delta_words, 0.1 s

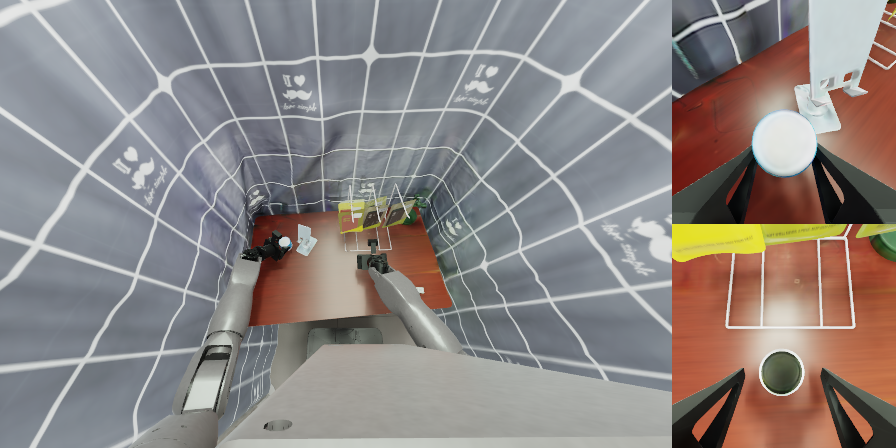R 165 891 316, -1 86 52, 100 0 2, 90. L -271 899 391, 44 68 58, 79 1 -61, 59. Base. Camera 973, 0 87 50, 100 0 0

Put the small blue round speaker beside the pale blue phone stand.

R right 10 up 11 near 14 tipaway 0 close 1 L left 4 down 5 near 37 tipnear 1 ccw 3 tipleft 1 close 11 B500500500
